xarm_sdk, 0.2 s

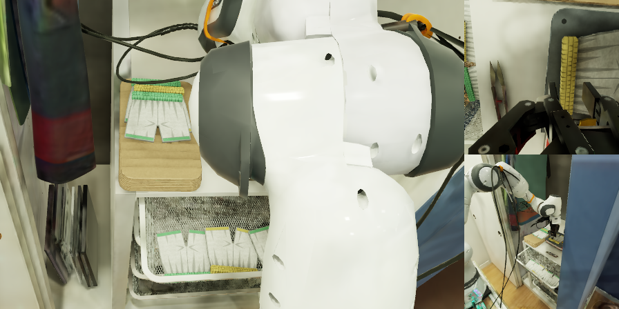R 635 -78 99, -1 0 -100, 100 8 -1, 33. Camera -10 184 885, 55 -22 -81, -9 -98 20
arm.set_servo_cartesian([634.7, -77.8, 98.7, -179.6, -0.3, 94.8])
arm.set_gripper_position(319)

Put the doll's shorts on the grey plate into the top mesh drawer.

arm.set_servo_cartesian([639.0, -77.8, 86.2, -179.6, -0.1, 94.7])
arm.set_gripper_position(315)
